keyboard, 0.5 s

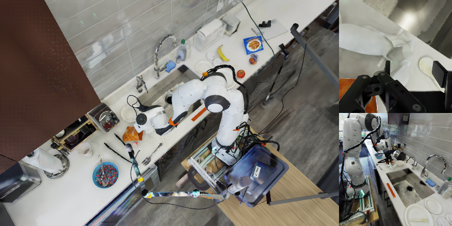R -118 1430 642, 11 93 34, 97 -2 -25, 65. Camera 1713, 0 89 46, 100 0 0

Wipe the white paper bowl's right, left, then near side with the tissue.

> r1
